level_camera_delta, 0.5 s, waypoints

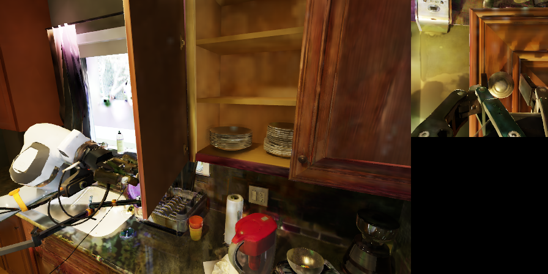R -185 238 511, 92 32 -21, 22 1 98, 39. Camera 835, 0 23 97, 100 0 0

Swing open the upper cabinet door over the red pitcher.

R476492508502501502543
